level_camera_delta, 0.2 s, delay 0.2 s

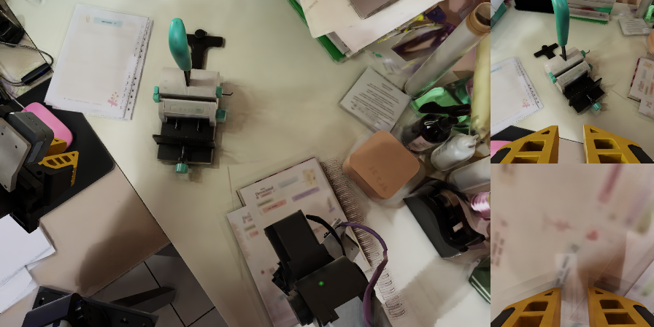R 93 733 -23, -2 100 4, 73 4 -68, 15. L -221 504 133, 53 58 62, 76 -1 -64, 13. Camera 758, 0 97 23, 100 0 0

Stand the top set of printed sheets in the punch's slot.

R505501479494500497499 L500500500500500500499
